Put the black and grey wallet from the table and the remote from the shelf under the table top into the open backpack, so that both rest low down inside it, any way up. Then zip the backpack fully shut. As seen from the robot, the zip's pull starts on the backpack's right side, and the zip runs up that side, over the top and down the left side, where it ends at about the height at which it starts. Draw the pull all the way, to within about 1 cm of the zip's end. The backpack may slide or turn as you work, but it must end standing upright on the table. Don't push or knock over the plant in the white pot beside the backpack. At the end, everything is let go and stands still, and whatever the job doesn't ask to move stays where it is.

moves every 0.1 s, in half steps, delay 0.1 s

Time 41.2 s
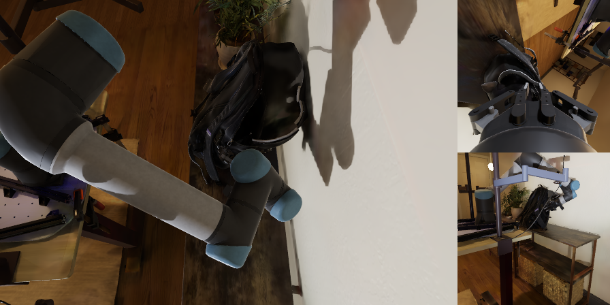C564 R497675339451550571431428503023

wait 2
R498496504
R496490508
R493486508
R489484506
R490486503501500502491
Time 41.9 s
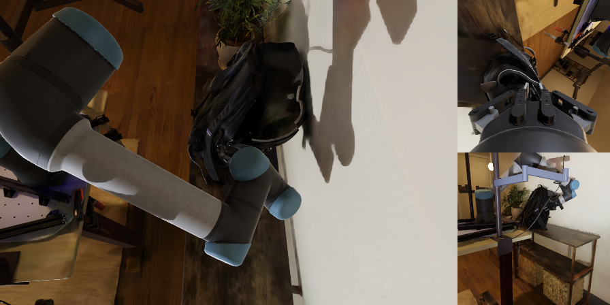C564 R497674340451550571431428503023

R491486502501500502491
R496492501500500500479
R497494500500500500486
R499496498500500500488
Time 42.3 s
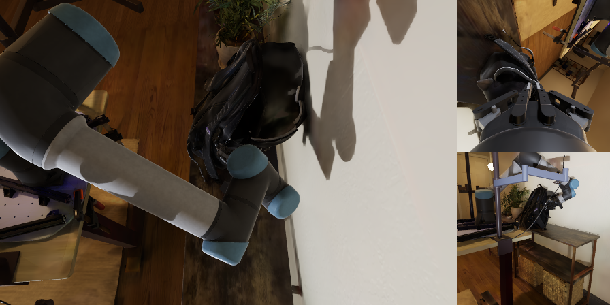C564 R495672340451550571431428503009

R500498500500500500494
R500500500500500500495
R500500500500500500495
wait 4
R508484494485494491495
R514470489472488484495
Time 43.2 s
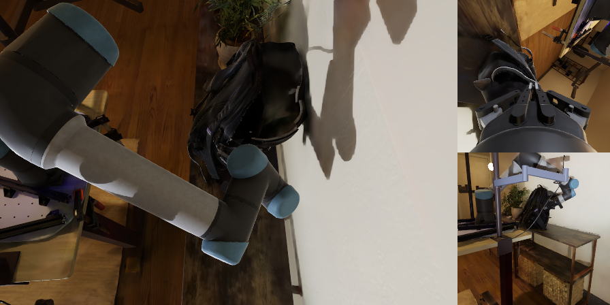C564 R495672340451550571431428503005

R519456485460482475495
R517454487460480475495
R519452488459478473495
R517450489460478475495
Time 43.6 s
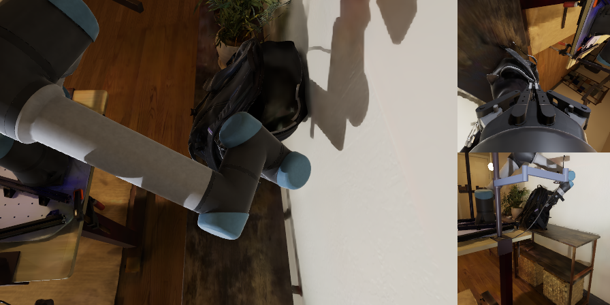C564 R499665338453572551420440510005

R518450494460480475495
R519448495462482477495
R522450498460482478495
R521450501458480479495
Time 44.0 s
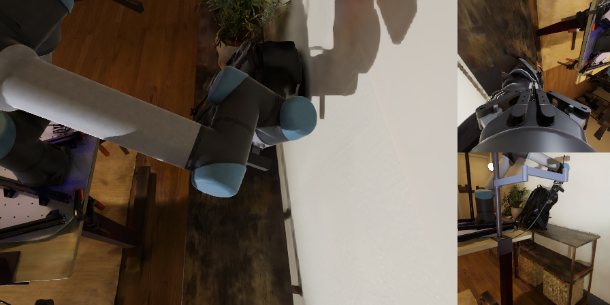C564 R503656336461588525411457512005

R524452504457480480495
R526452508458482482495
R527454512458486485495
R527452515459488486495
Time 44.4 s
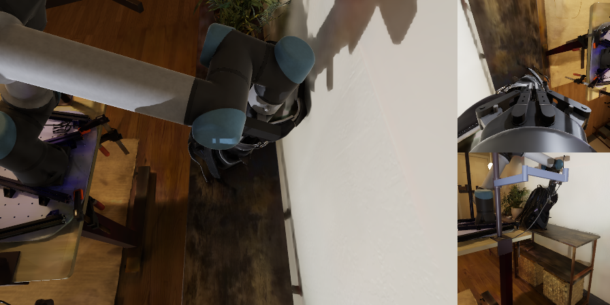C564 R507648337470595496405471511005

R526452520456490486495
R526452520455492487495
R524454524452496487495
R525456526451498485495
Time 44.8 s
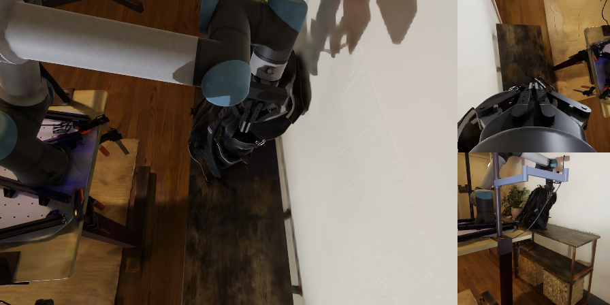C564 R512640340479592467402482512005

R522460528449500484495
R520462530448500482495
R520464532452494484495
R523466536455488487495
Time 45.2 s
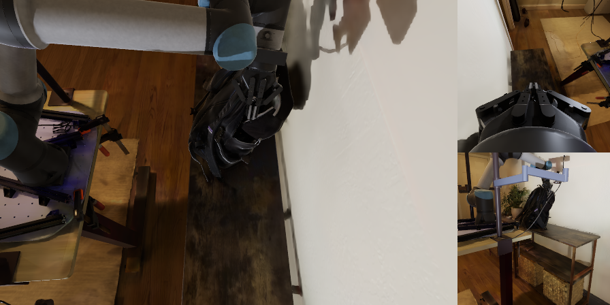C564 R516633345489578439401497515005

R527472538469474499495
R528476539476464508495
R528484536491454517495
R526492533496452521495
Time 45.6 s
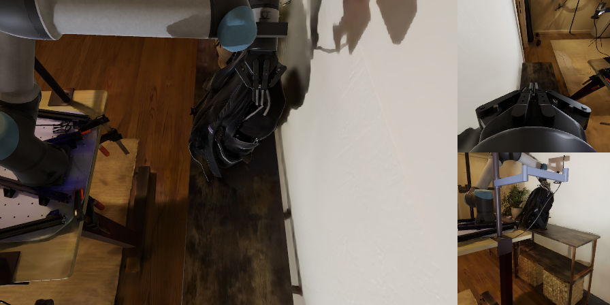C564 R521627351502565424400500497005

R523500530504448522495
R520502530507448519495
R518502529511448514495
R516502528513448513495
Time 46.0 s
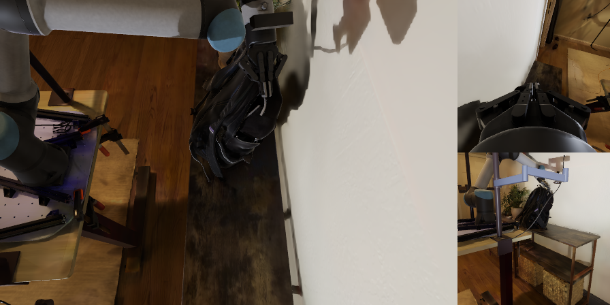C564 R525626356518568429407488465005

R515502529516446511495
R515502526516446511495
R514502527516448508495
R512504526515448509495
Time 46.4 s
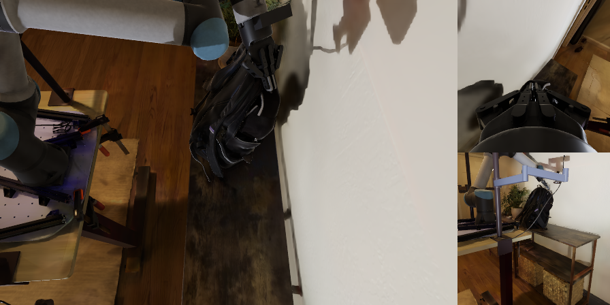C564 R529625361536575445425488435005

R510506530516448508495
R510506530515446506495
R509506534514446505495
R510506535512446506495
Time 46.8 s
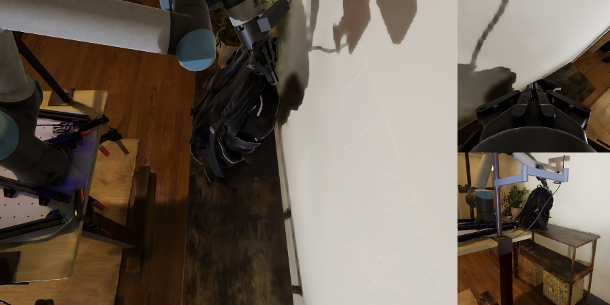C564 R531625367548581467451493413005

R508506537508452507495
R504506535506458505495
R500508520502476503495
R498510507501490502495
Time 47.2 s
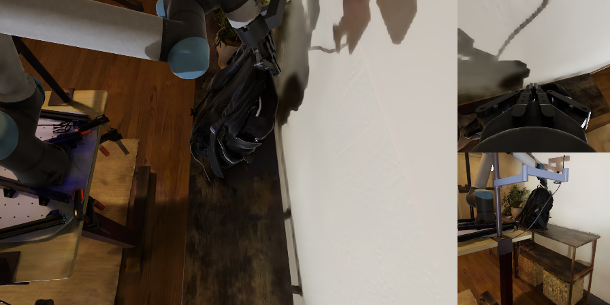C564 R533624374554583486479497402005

R499510498
R499510498
R499510498
R499510498
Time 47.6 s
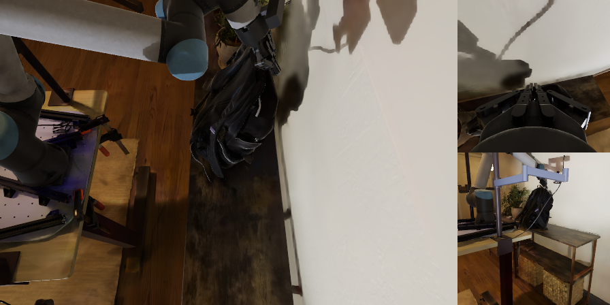C564 R533624374554583487481497402005

R499510498
R499510498
R499506516500484503495
R501504534500468503495
R500502548500462503495
R501500550498466501495
R498502552497476502495
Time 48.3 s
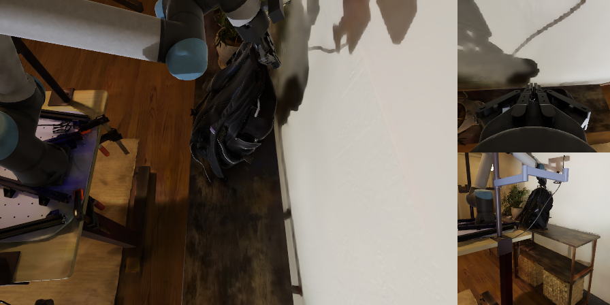C564 R533624380555583497499497400005

R498504552497480502495
R496508554500484503495
R495510552500486503495
R494512555498486501495
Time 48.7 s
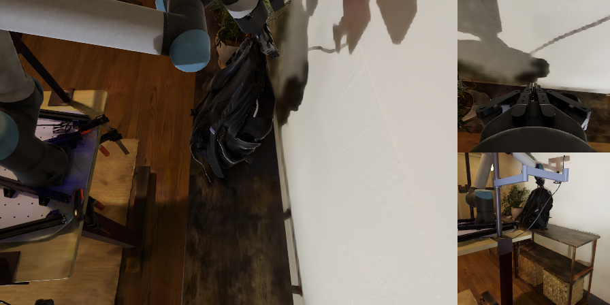C564 R532623390555584503511496401005

R493516553497486500495
R493518553494484499495
R492520552493482498495
R489522551489480499495
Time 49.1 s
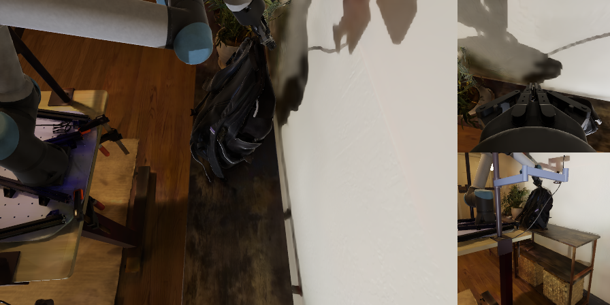C564 R531625400555583506520494402005

R488522550488478497495
R487524548484478495495
R487524548481476495495
R486528547478474494495
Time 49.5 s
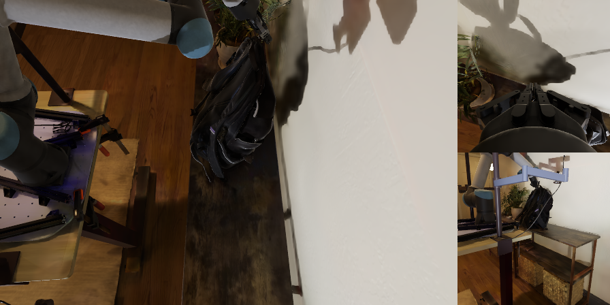C564 R529627409557582507533485407005

R484530545476470496495
R487526538478472497495
R487526533479476499495
R493518518487486500495
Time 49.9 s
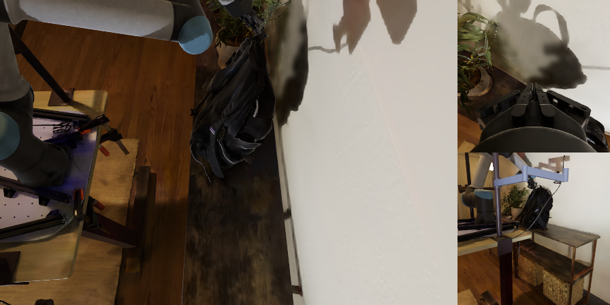C564 R526631417558581506548471417005

R498510507493494501495
R500506500
R500506500
R502506499
